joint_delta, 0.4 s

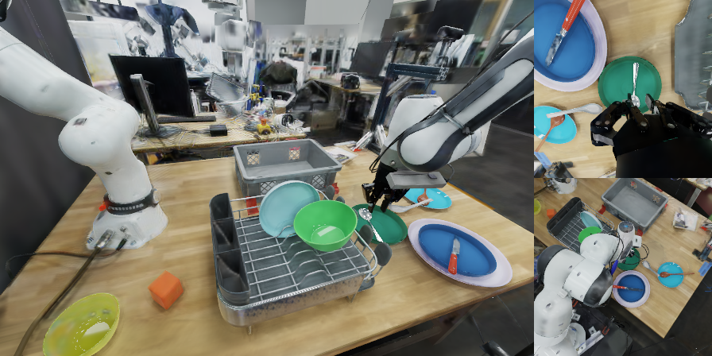R joints 0 36 7 -119 -8 155 25, 576 73 80, 0 0 -100, 22 98 0, 37. Camera 170 565 528, 81 -24 -54, -27 -96 2

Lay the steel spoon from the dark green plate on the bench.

R505531494512496516502501
